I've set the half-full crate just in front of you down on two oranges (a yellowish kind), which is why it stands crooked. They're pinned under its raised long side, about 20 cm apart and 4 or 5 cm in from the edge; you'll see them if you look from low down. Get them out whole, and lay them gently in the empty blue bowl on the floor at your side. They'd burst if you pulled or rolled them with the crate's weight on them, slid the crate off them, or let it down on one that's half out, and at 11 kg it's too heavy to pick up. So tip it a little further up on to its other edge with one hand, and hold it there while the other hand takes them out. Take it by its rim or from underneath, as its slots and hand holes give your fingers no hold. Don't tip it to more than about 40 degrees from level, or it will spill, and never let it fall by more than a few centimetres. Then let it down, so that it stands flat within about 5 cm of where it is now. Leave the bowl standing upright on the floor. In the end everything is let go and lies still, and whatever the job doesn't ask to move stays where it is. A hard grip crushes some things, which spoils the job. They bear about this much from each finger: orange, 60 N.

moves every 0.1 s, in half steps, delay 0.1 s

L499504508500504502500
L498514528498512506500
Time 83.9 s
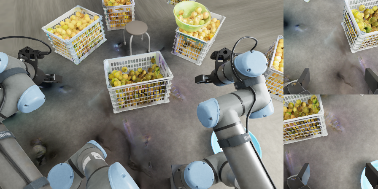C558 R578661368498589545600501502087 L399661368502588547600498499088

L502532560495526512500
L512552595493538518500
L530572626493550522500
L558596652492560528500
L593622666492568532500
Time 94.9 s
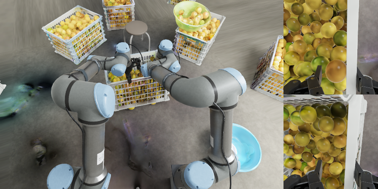C558 R528747450489599511523513404050 L480749439508600501523499403051

R494478528 L494480530496500498500
R494480528498500500500 L492480528
R494480526498500500500 L492480528496500498500
R494482524 L494482528
R494482526498500500500 L494484528496500500500
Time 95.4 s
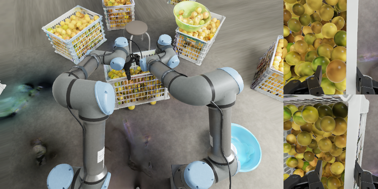C558 R527744455489599508523510403050 L479746443510599497523495403051

R494482526 L494484528
R494484524498500500500 L494484526498500500500
R497484522 L494484526498500498500
R496484524498500500500 L494484526496498498500
R497484522 L494486524
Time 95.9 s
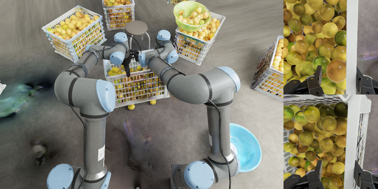C558 R526741460489599506523508403050 L478743448510599493523491403051

R497490516 L495488518
R497490514500500500500 L495490518500500500500
R497490516 L495488518
R497490516 L495488520498500498500
R497490514498500500500 L495490516
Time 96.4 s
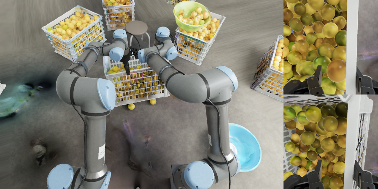C558 R525739463490599505523507403050 L478742451511599491523489403051

R497490514 L495492516
R497492514 L495490518
R499492512 L495492514500500500500
R499492510 L495492514
R499494510 L497494512
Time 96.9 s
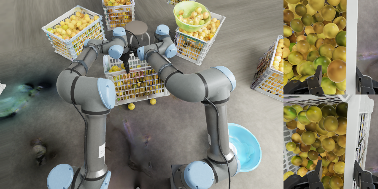C558 R524738465490599504523506403050 L477741452511599490523487403051

R499492510 L495492514500500500500
R499492510 L495492514
R499494508 L497494512
R499496508500500500500 L497494512
R499496508 L497494512
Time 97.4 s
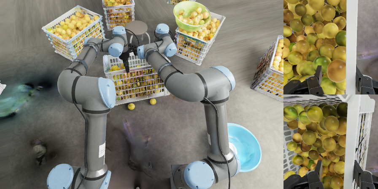C558 R524737466490599504523506403050 L477740454511599489523486404051

R499496508 L497494512
R499496508 L497494510500500500500
R499496508 L497494512
R499496508498500500500 L497494512
R499496508 L497494512
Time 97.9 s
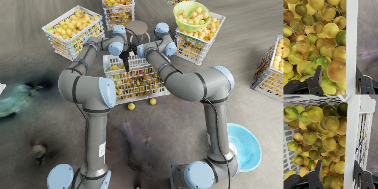C558 R524737467490599503523505403050 L477739455511599488522486404051

R500496506 L497494510
R500496504 L497496508
R500496506 L497496508500500500500
R499496508 L497494510
R499494508 L497494510
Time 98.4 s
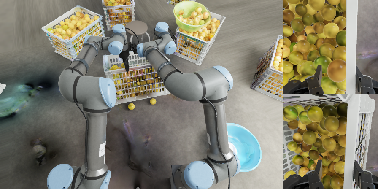C558 R524736468490599502523504403050 L476739456511599487522485404051

R500496506 L497496508
R500496504 L498496506
R500496504 L498496506
R500498502 L498498506
R500498502 L498498506
R500498502 L498498506
R500498502 L498496506
R500496502 L498496506
R502496500 L498498506
R502496498 L498498506
R502492496 L498496506
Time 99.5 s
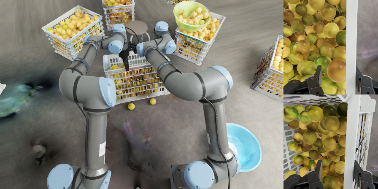C558 R524736468490599502523505403050 L476739456511598487522485404051

R502490494 L498496506
R503482492 L498496506
R503478490 L497496508
R505452484502498498537 L497496508
R505434478502496498537 L497496508
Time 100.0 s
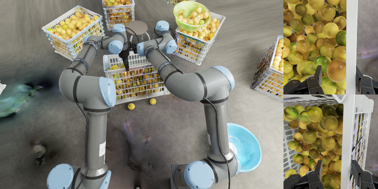C558 R524732467490599503523505403050 L477739456511598487522484404052

R513416449508486495537 L497496508
R519416423513478491525 L497496508
R519430419517476489512 L497496508
R514446435515480491500 L497496508
R508474466508488495500 L497496508
